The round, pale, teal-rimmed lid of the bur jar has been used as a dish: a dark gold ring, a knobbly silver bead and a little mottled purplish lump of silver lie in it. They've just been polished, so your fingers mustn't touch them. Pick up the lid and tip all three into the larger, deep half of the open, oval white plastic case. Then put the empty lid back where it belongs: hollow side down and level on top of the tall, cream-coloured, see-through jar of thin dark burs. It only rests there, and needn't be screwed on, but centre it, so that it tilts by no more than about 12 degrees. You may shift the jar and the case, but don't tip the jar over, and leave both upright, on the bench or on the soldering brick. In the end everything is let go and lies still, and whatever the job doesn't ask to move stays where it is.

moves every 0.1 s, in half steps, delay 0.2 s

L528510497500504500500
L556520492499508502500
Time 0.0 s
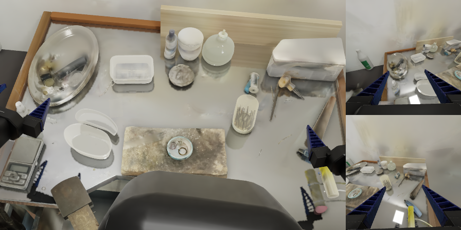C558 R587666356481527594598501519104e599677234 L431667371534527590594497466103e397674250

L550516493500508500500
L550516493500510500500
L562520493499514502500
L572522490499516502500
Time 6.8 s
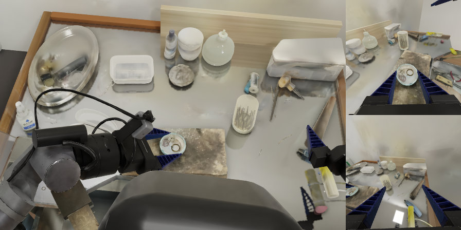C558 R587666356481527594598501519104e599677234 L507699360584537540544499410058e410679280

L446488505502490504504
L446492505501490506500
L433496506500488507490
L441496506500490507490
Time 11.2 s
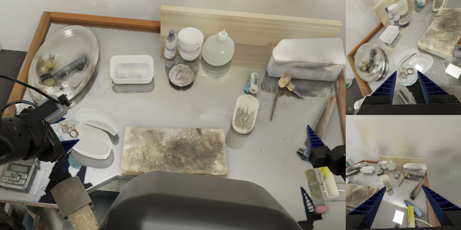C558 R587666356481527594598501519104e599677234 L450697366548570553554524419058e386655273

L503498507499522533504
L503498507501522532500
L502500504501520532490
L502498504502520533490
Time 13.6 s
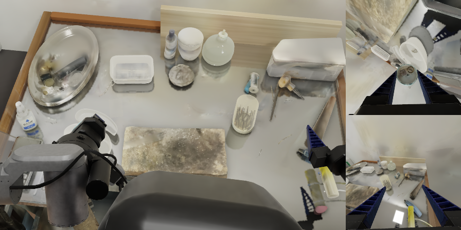C558 R587666356481527594598501519104e599677234 L457696367494567574428549450058e400646304

L503496492514514514504e500484507
L502488497516514516500
L503488495514514514490
L502488494514512512490
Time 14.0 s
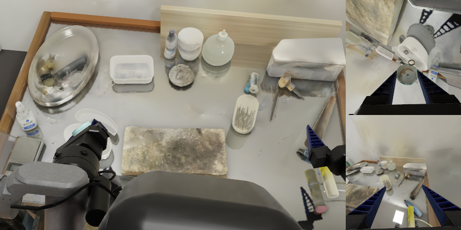C558 R587666356481527594598501519104e599677234 L458695366495557582419546463058e399645304

L499492494509508508504
L498496496506506506500e498482506
L496496499502502504490e500482507
hold
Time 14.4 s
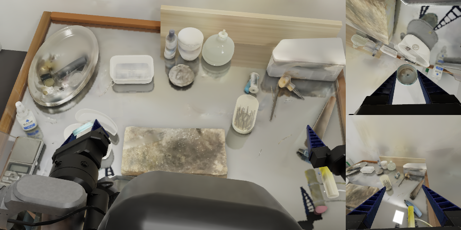C558 R587666356481527594598501519104e599677234 L458693365498551586414543472058e399645303

L499498502502500501504
hold
L498500499500500500490
hold
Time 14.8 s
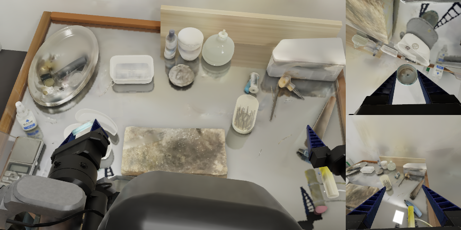C558 R587666356481527594598501519104e599677234 L458692366498550586414543473058e399643304

L500500500500500500504
hold
L500500500500500500490
R478494504498498499500 L506494502503504499490
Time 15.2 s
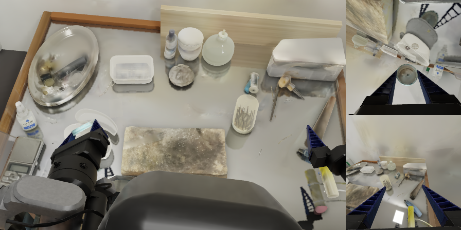C558 R587666356481527594598501519104e599677235 L458693365498551586414543473058e399643304

R456488509496496499500 L513488502506506499504
R435478512496492499500 L524480499510512499500
R432476512494490498500 L536474497513516499490
R443480510497492498500 L530478498510514499490
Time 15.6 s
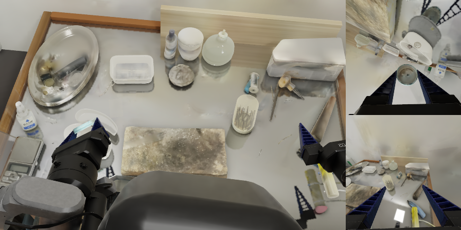C558 R580665358479530593598502521104e600677240 L461690366502546589413545479058e398643304

R445480511497492498500 L536474500512516501504e505486511
R435480512494492498500 L546466500517520499500e507486512
R442478512497492498500 L542470499516518498490
R440480510496492499495 L540478498514518500490
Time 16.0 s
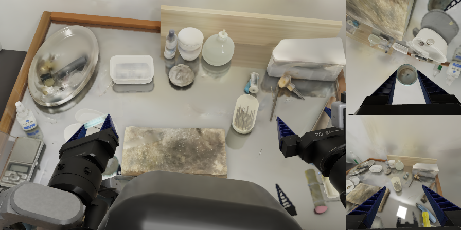C558 R568661360475535590597502526104e602675251 L469683366514537592412546495058e399642305

R435480512494492498495 L548474501517522499504
R440480510497492498500 L540480501514518500500
R443480510496492499500 L539480500514518500490
R437480511494490498500 L549478499517522499490
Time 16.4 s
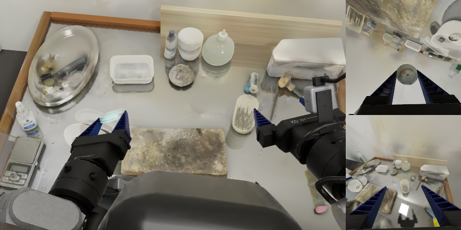C558 R555657362470538587595503531100e602672265 L478678366526526593412547512058e399641305

R446480512494492498500 L540484501516518498504e508492510
R445482511494492498500 L545482501517520499500e509494511
R437482511493490500500 L560474500522526500490
R438482509491488499495 L563472499523528498490
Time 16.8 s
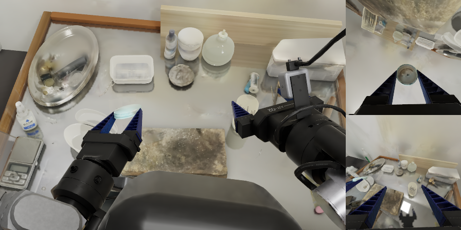C558 R544654364466543584593504536100e600667278 L487673366540514590416544531058e400641306

R447484510491490499495 L562474501524528499504
R458486508491490499500e497458541 L561474502524528499500
R462490506491488499500e505456532 L562474501523528498490
R474490507491490499500 L562472501524528499490
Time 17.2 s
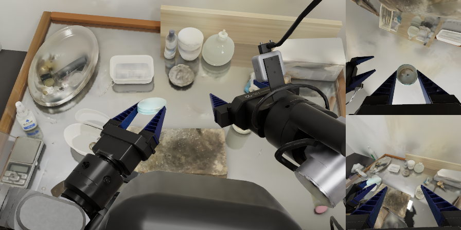C558 R532651365459549577590507543096e596661289 L501667365559497581426538555058e402641308

R475494505491490499500 L562472501524528499504
R488496504494494498500 L534486503514514500500
R489498502496496499495e508474510 L529488503512512501490
R489496502496494499495e511472509 L540482498514518500490
